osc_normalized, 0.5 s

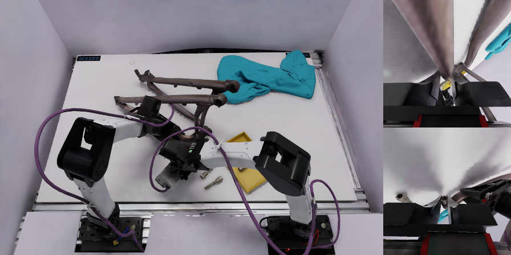R 248 53 37, 36 20 -91, 57 72 39, 17. L 335 89 28, 34 -44 -83, 66 -52 54, 28. Camera -176 24 953, 51 1 -86, 0 -100 -2

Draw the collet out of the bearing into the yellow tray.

[-0.080, 0.062, 0.015, 0.043, -0.026, -0.005, 1.00, 0.000, 0.000, 0.000, 0.000, 0.000, 0.000, 1.00]
